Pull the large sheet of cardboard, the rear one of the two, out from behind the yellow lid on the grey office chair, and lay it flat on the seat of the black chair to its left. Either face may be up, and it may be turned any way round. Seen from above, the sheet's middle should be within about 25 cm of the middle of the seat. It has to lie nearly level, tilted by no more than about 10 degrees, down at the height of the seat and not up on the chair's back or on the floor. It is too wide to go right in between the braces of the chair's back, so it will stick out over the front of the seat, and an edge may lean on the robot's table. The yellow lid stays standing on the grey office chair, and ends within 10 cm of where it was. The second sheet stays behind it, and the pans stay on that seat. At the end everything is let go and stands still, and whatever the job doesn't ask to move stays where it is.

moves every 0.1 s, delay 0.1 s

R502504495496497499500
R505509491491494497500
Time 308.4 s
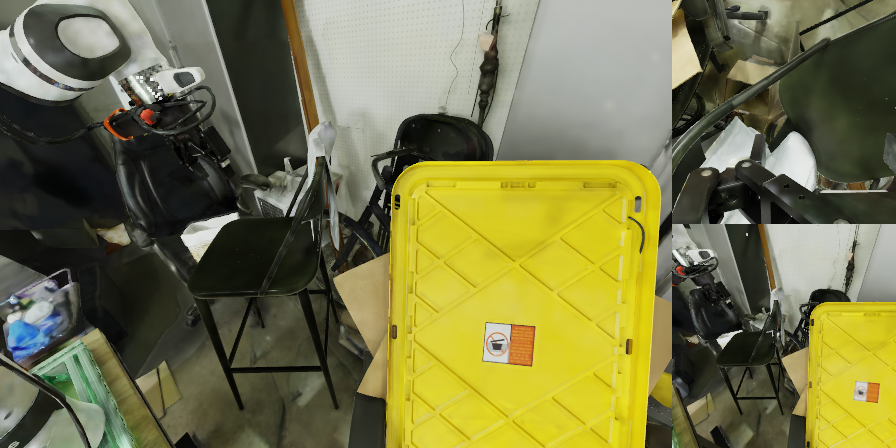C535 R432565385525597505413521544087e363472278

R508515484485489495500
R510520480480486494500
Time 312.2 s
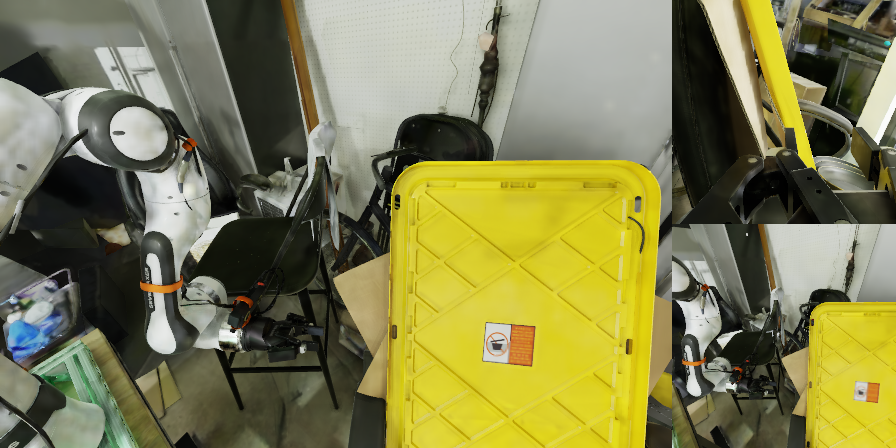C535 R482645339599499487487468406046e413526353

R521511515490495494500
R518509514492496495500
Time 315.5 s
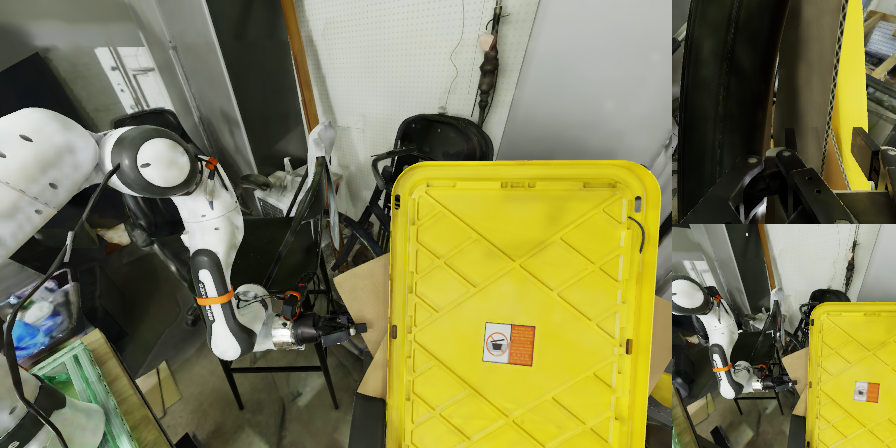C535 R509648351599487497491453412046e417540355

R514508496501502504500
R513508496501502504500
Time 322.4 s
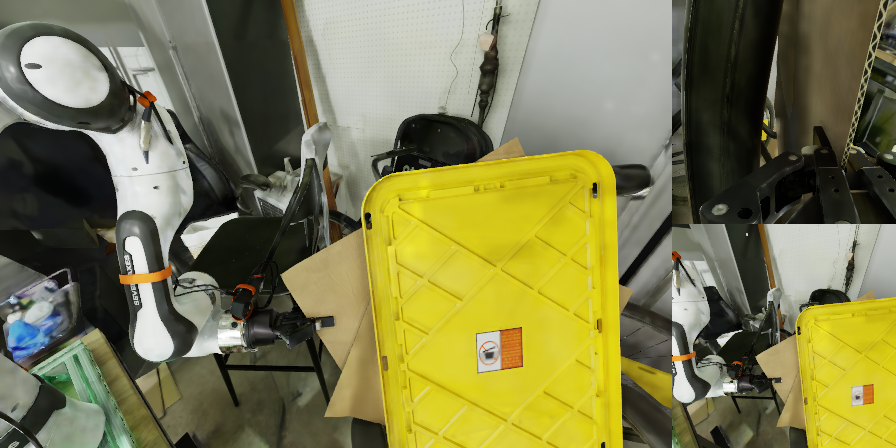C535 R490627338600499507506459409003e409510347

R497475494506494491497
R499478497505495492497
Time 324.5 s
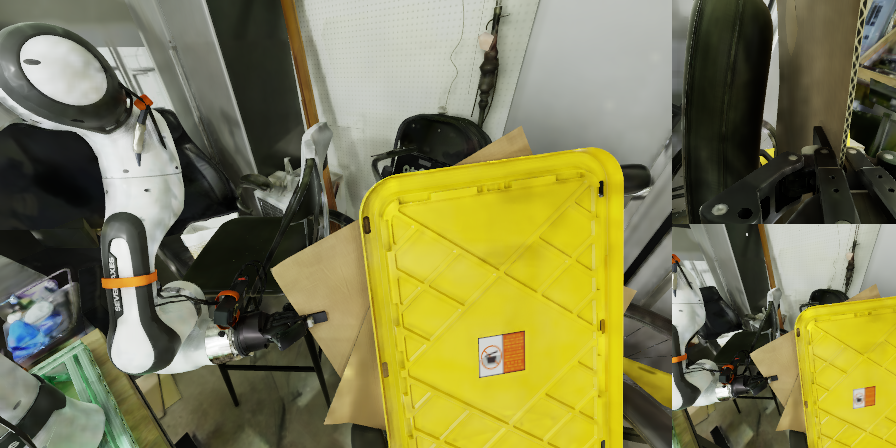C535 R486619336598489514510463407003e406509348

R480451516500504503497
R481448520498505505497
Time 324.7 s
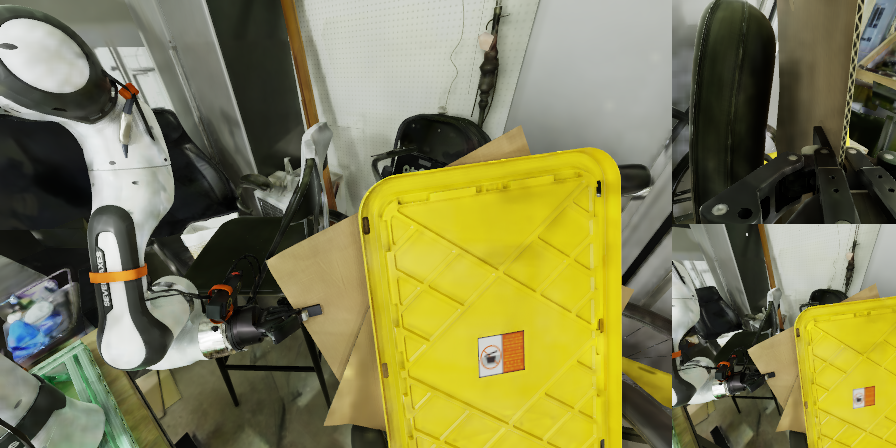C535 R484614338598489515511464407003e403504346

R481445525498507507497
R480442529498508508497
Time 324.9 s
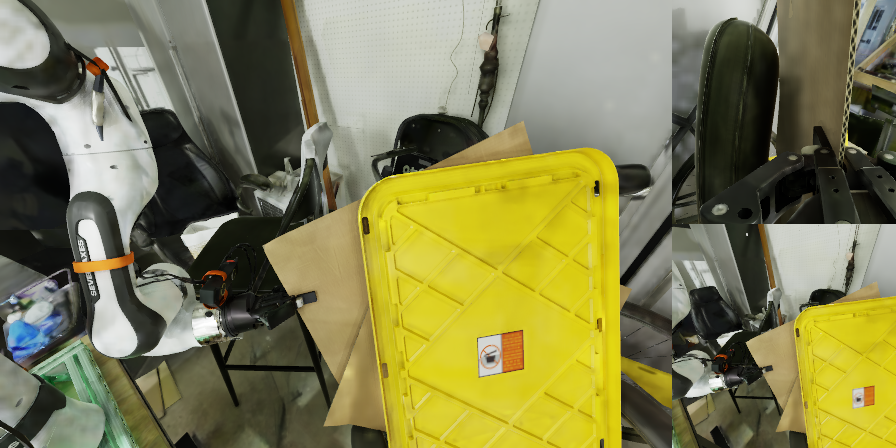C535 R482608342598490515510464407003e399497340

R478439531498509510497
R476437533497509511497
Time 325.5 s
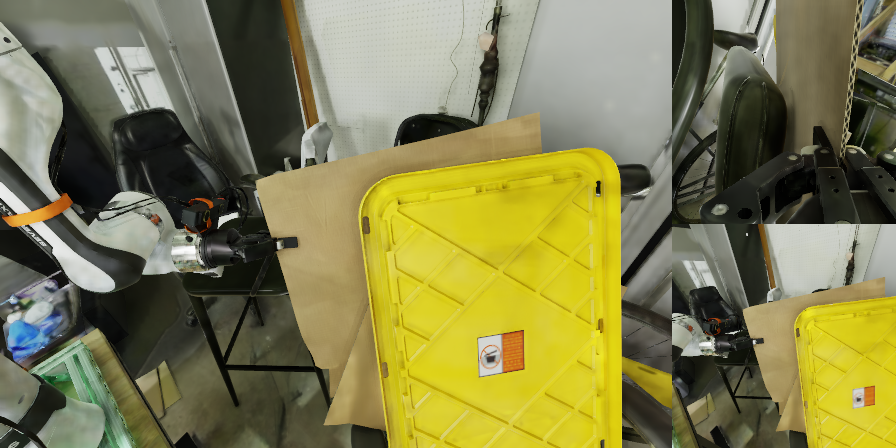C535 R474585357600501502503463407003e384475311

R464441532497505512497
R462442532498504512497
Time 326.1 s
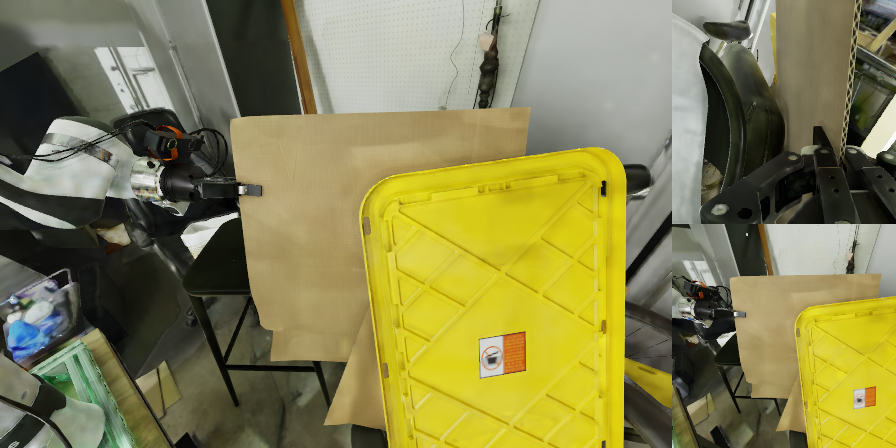C535 R458562369598516492498464407003e374471286

R448454520497500507497
R449460517497500505497
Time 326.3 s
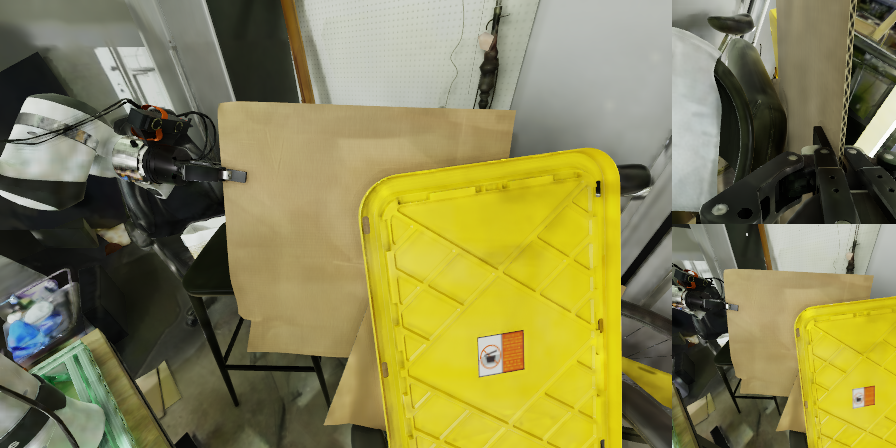C535 R451555372597522491499464407003e373471281

R454467516497500504497
R453473516497499503497
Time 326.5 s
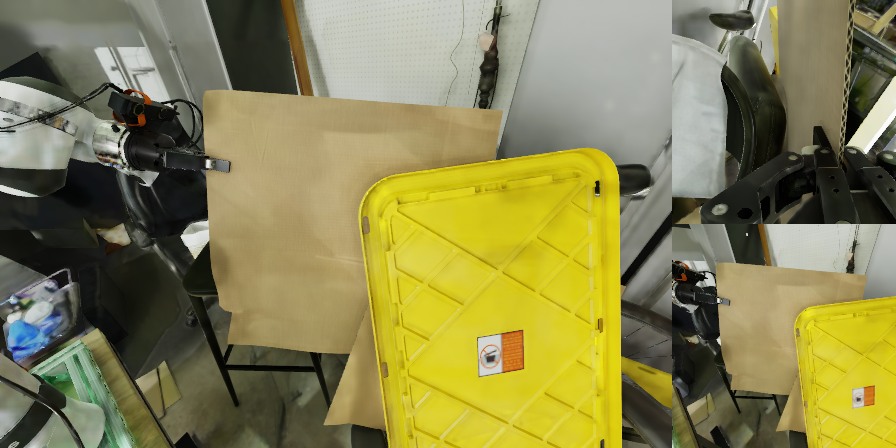C535 R444551373596524490499464407003e372471278

R452476517496499503497
R452479517496499502497
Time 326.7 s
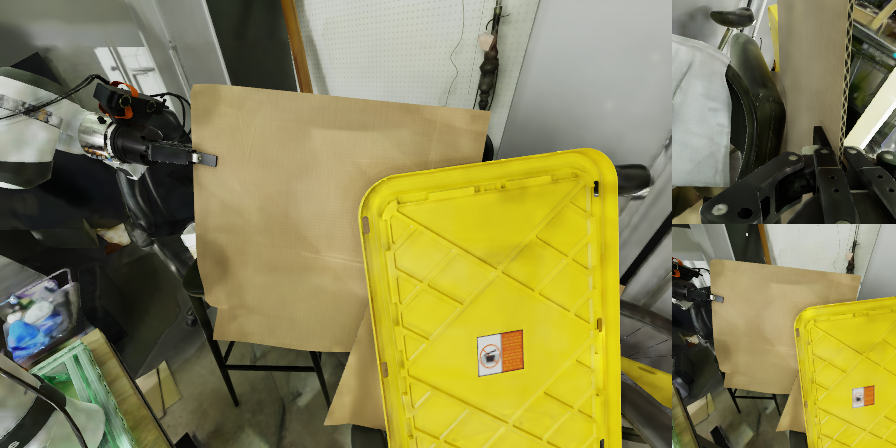C535 R438548374596526489499464407003e371471278

R449481517496499502497
R448484518496499501497
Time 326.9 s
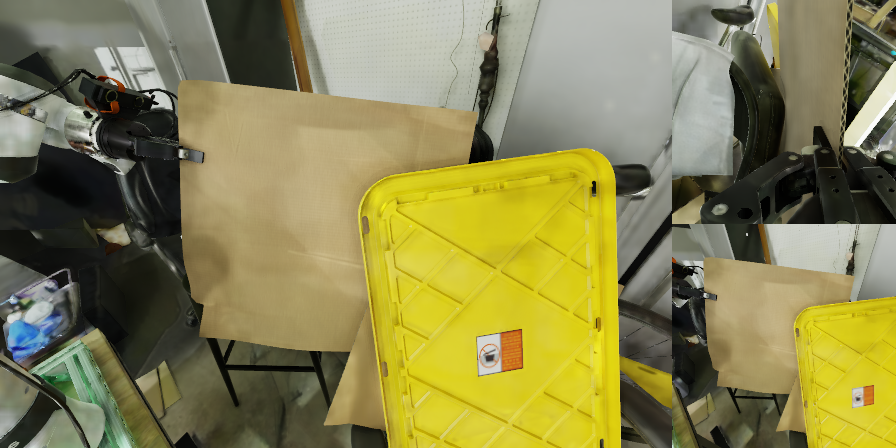C535 R432546375596527488499464407003e370471278

R449487519496499501497
R447488520496499501497
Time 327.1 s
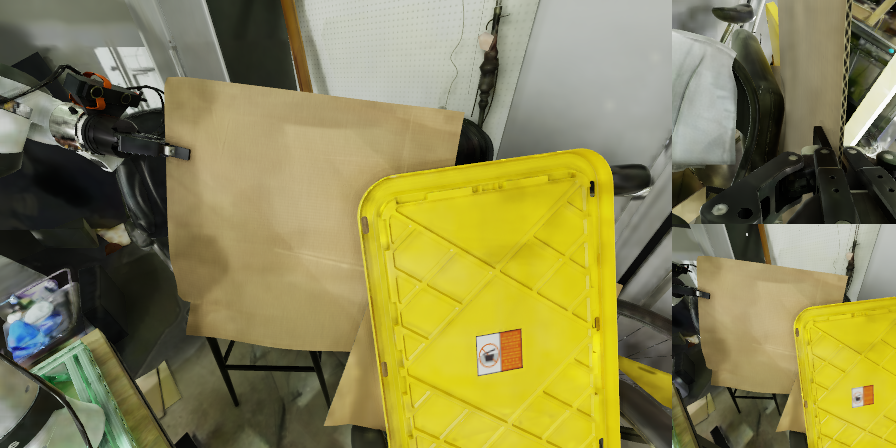C535 R426545376595527488498464407003e370471278

R446490520497499501497
R447490519
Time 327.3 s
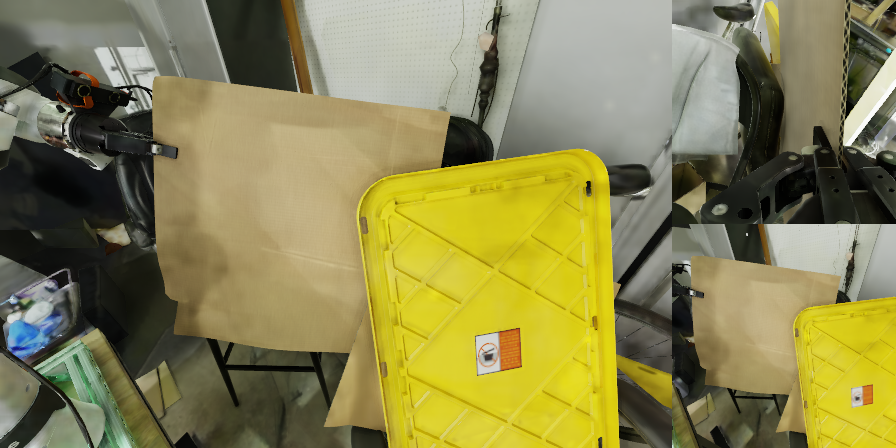C535 R419544377595527487498463407003e369471280

R445491518
R443491518
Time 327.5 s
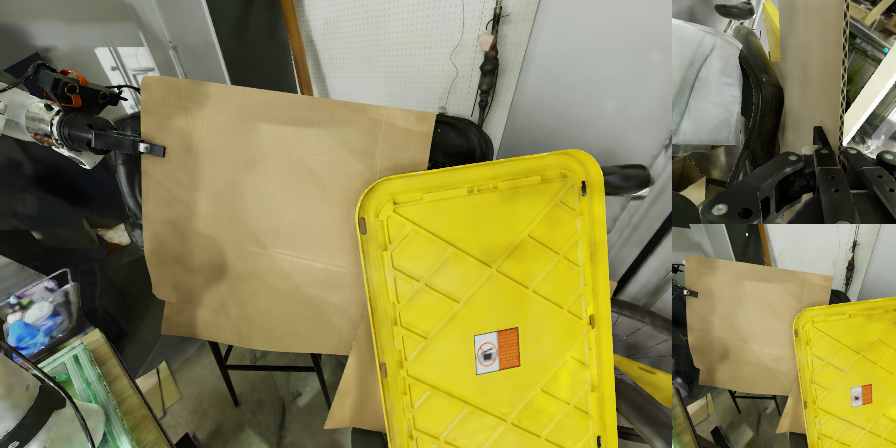C535 R413543378595527487498462408003e368471283

R444491517499499501497
R443491517
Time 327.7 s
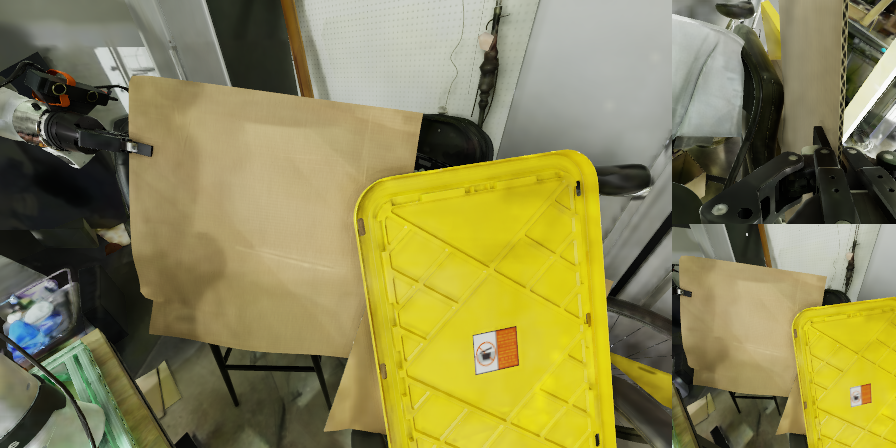C535 R406543379595527486498461408003e368471285

R441491517
R447492516500500501497
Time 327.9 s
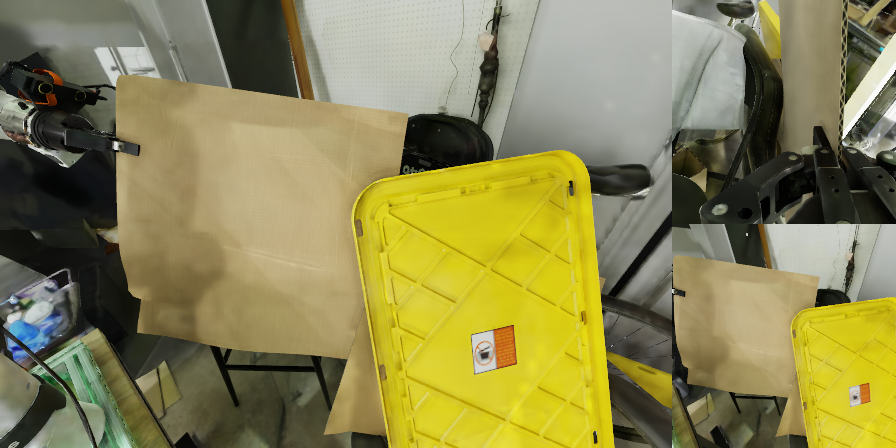C535 R400542379595527486498461408003e367471287

R446492514
R446491511
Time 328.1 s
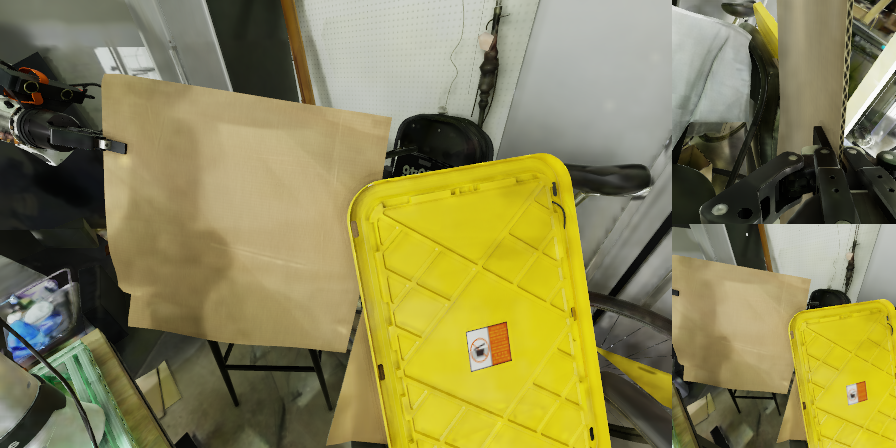C535 R392541381595528487499462407003e366471290

R454492509
R451493510
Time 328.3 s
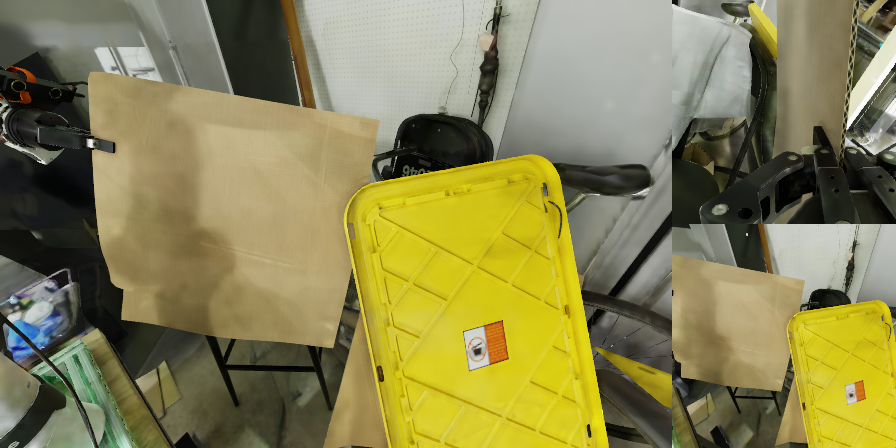C535 R386540381595528487498463407003e365471294

R449493510
R457494509
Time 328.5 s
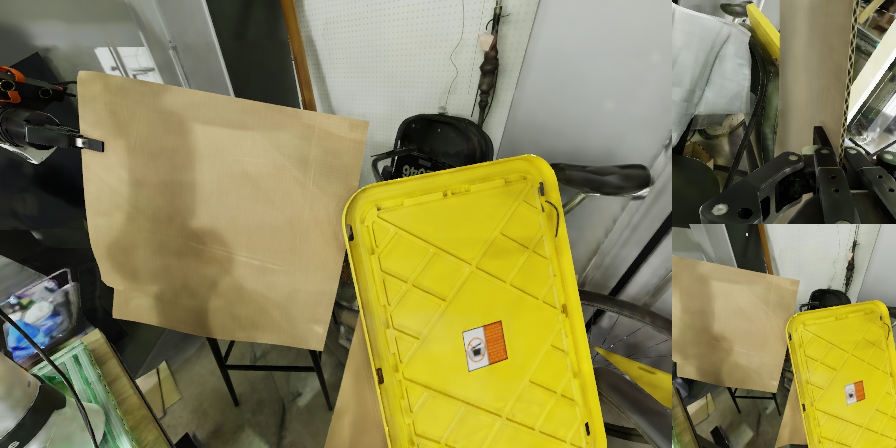C535 R381540382595527486497463407002e364472297

R457495510
R459495510
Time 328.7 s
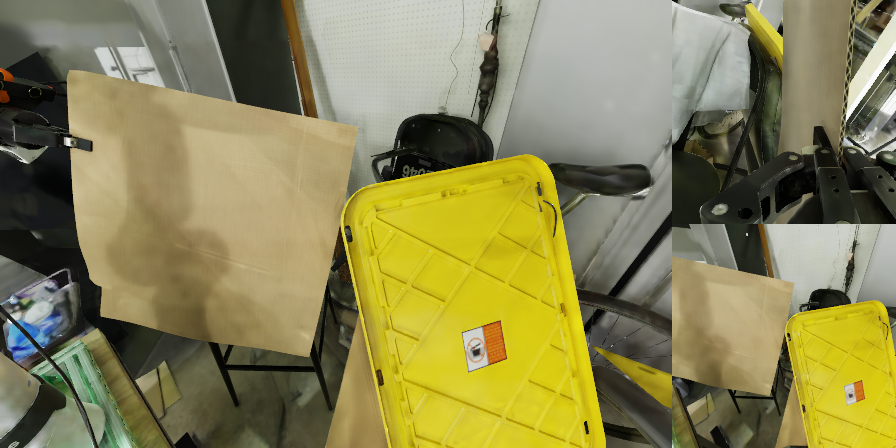C535 R376539382595527486496463407002e363472299

R460495510499499502497
R466496509
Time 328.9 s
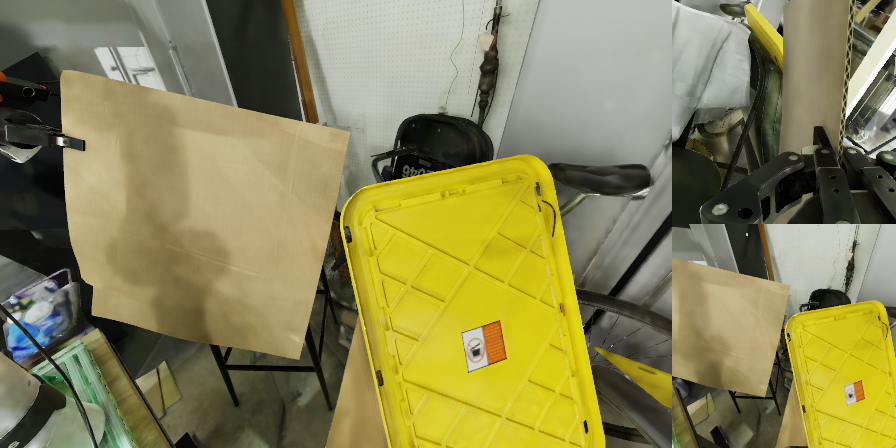C535 R372539382595527485496463407002e362473302

R469496508
R472496508
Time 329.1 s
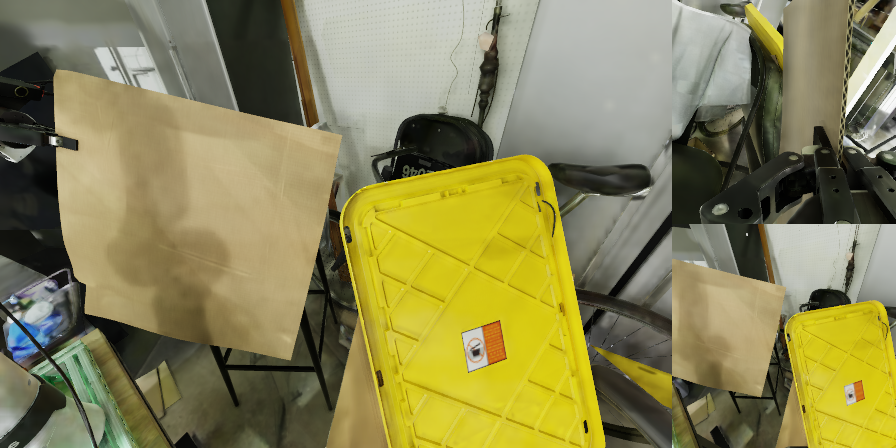C535 R369538383595527485496463407002e361473304

R474496507
R474497507
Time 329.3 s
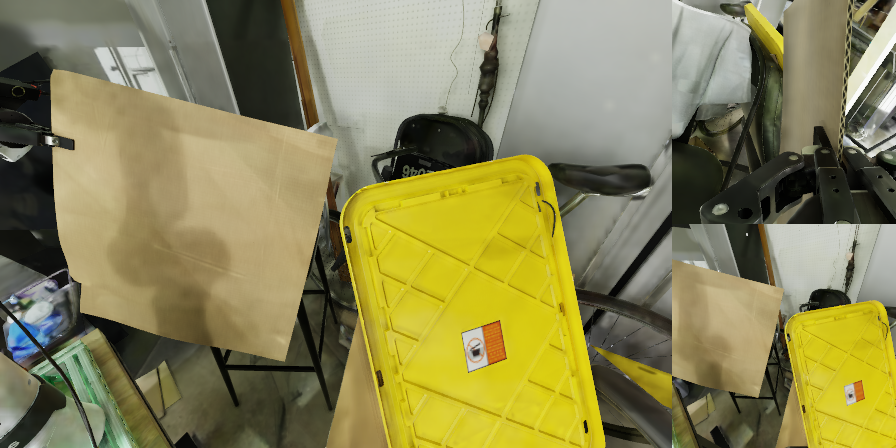C535 R367538383595527485496463407002e361474305

R475497506
R475497506
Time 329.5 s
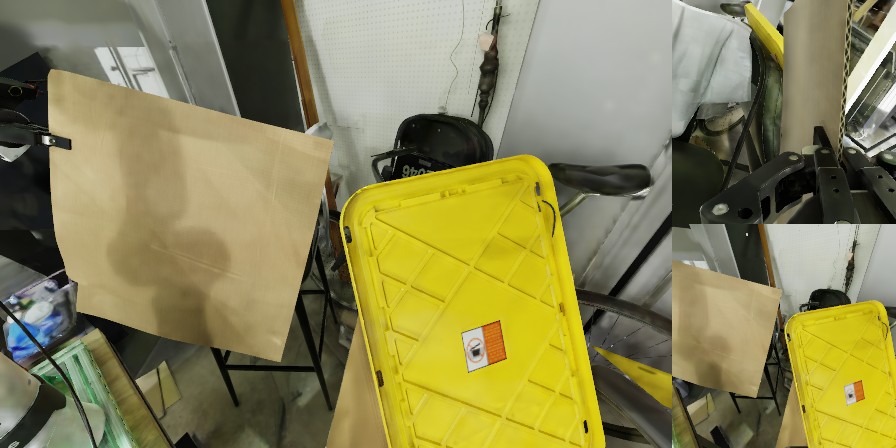C535 R365538383595527485496463407002e360474307

R476497505
R478497505
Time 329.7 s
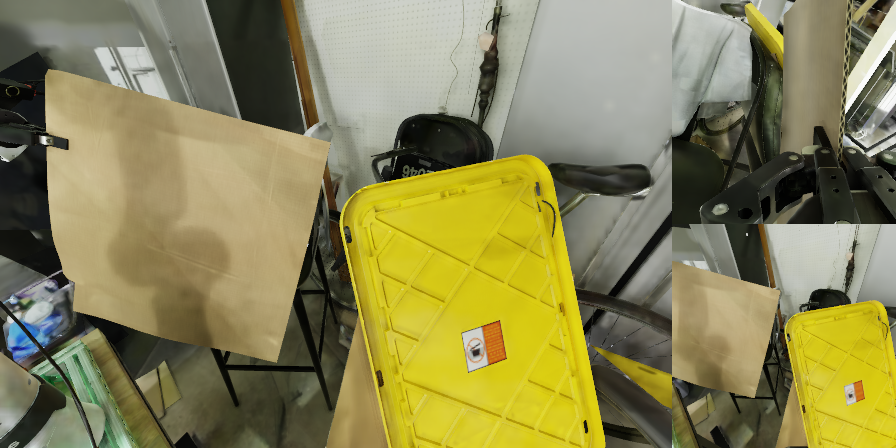C535 R363538383595526485496463407002e360475308

R481497505
R483497504
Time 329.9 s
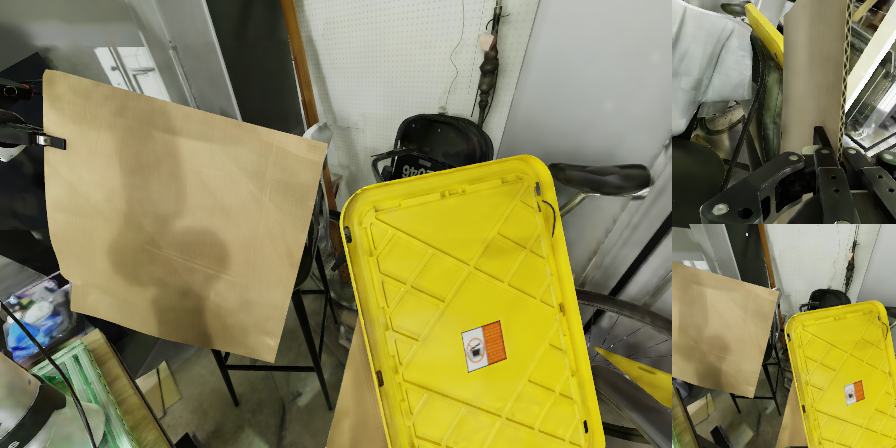C535 R362538383595526485496463407002e359475308

R485497504
R486497504
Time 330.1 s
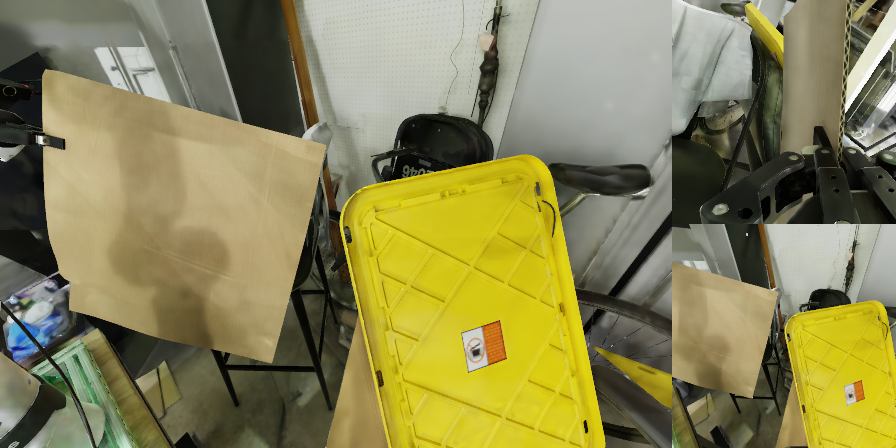C535 R362538384595526485496463407002e359475309

R486497504499498502497
R486498504499498502497
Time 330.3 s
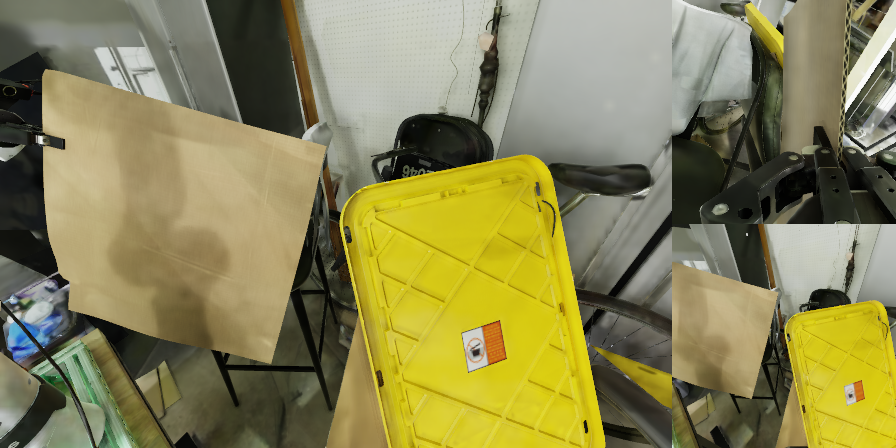C535 R361537384595527485496463407002e359475309

R488498503
R492499502
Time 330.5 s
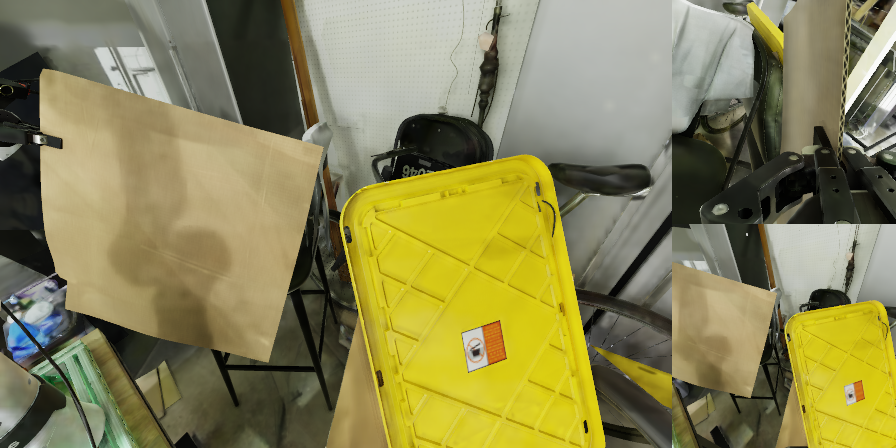C535 R360537384595527486497463407002e359475309

R496499502
hold
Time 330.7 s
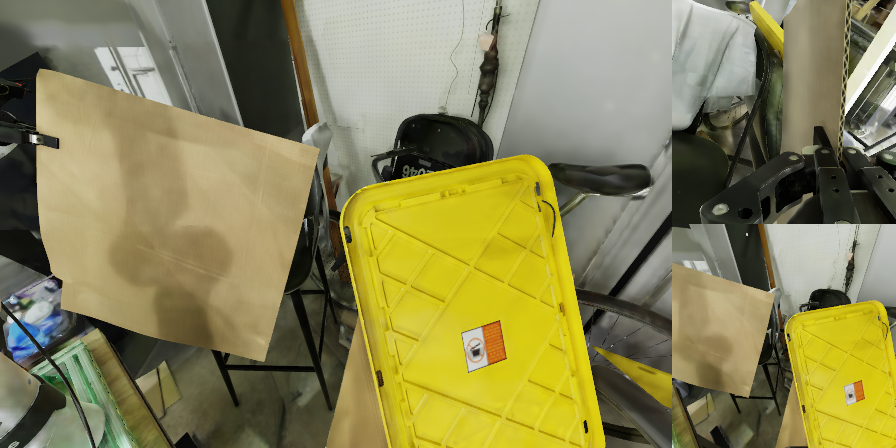C535 R358537384595528486497463407002e358475310

hold
hold
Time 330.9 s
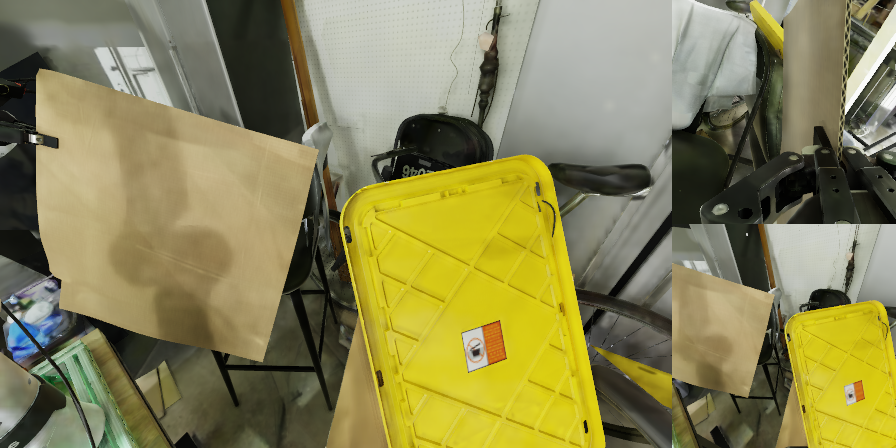C535 R358537385595528486497463407002e358476310

hold
R502499500
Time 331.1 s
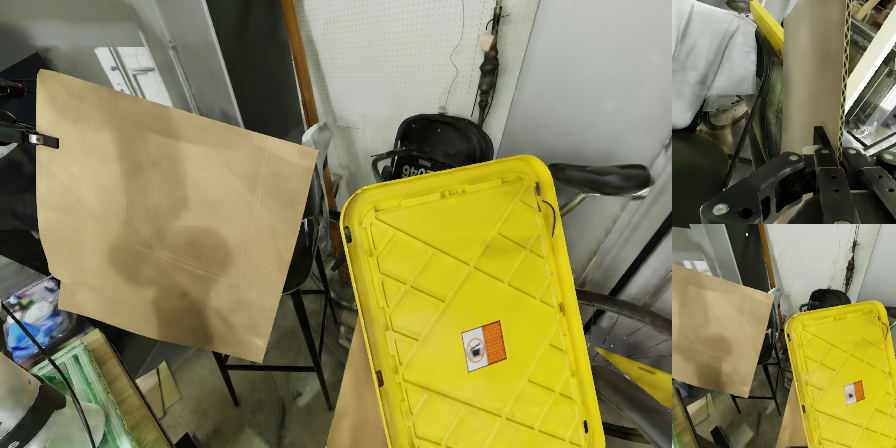C535 R358537385595528486498462407002e358476310

hold
hold
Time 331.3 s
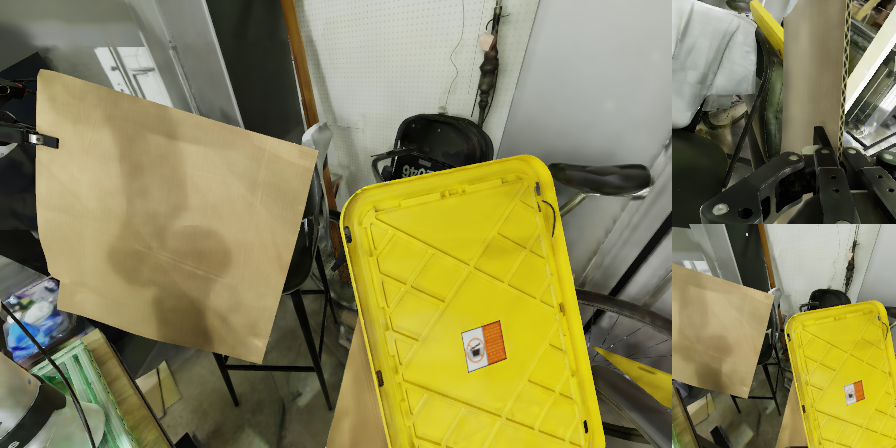C535 R358537385595528486498462408002e358476310

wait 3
R492490503501501500497
R483481506501501499497
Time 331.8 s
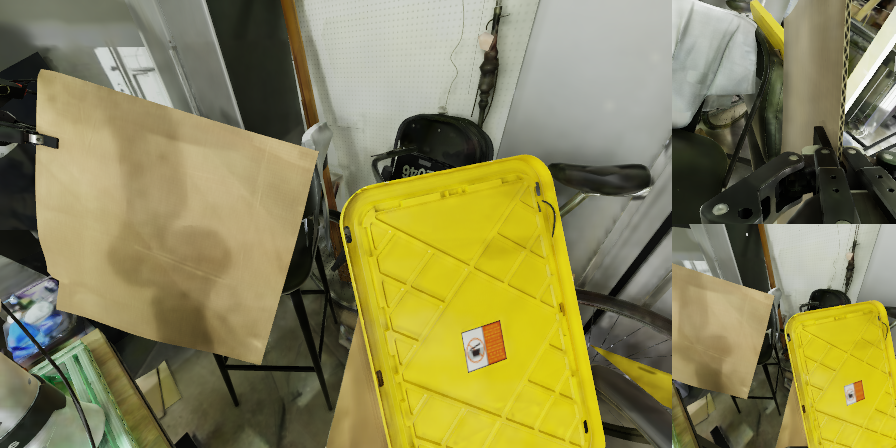C535 R358537385595528486498462408002e358476310

R468469510503502498497
R456462515503501497497
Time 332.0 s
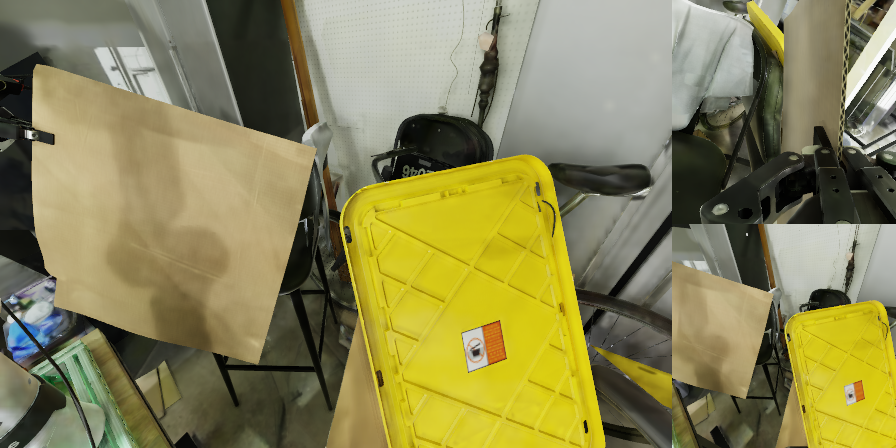C535 R356534384595528485496462407002e358476311

R447459520505501496497
R443459523506501496497
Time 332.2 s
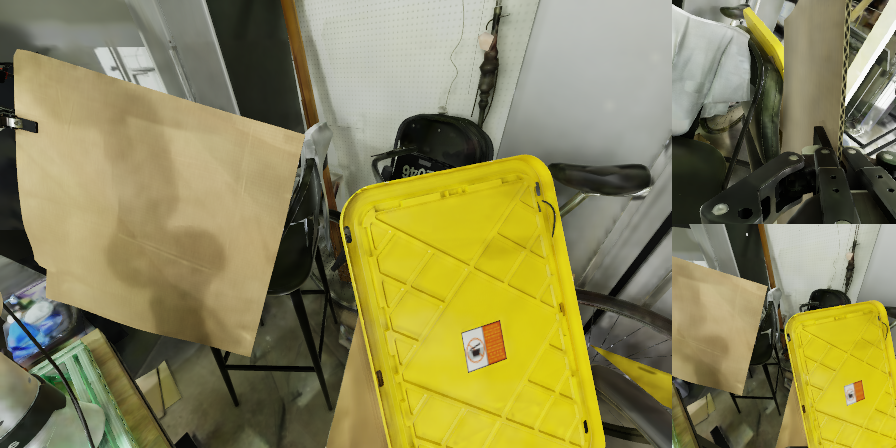C535 R351527385595527485495464407002e356477314

R440462526508502496497
R438465527510503496497
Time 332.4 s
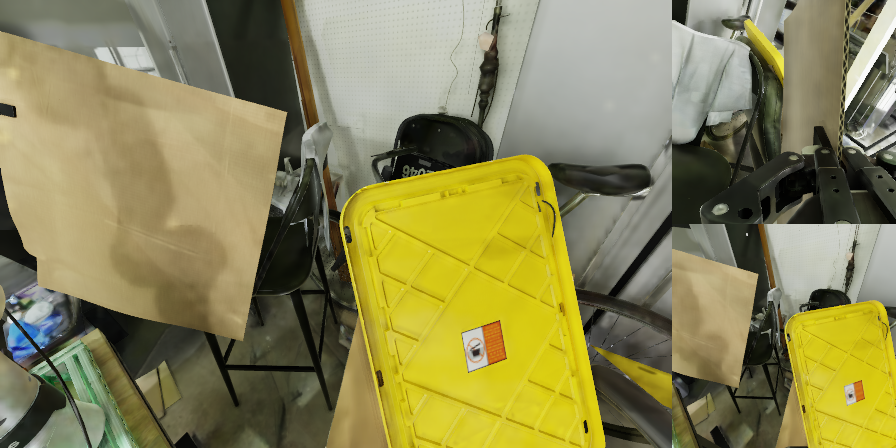C535 R344520387596525486494468405002e352480318

R440473526513503496497
R443480523514502497497
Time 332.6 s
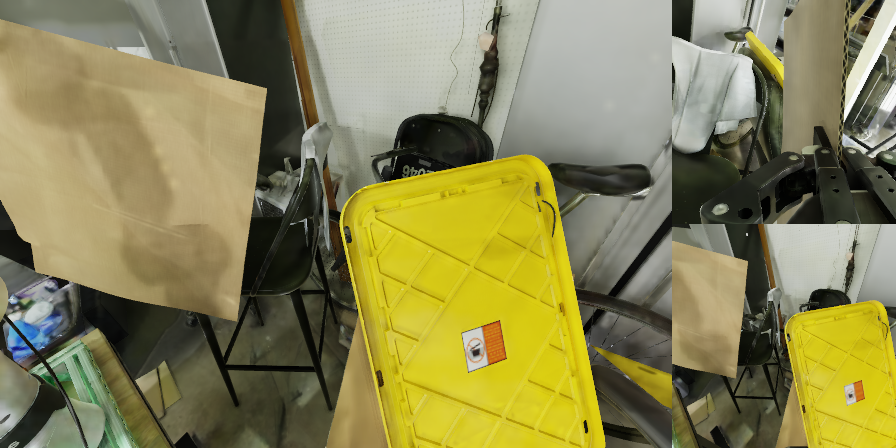C535 R336513390596523487493473404002e347484323

R451488520513502498497
R455495517516502498497
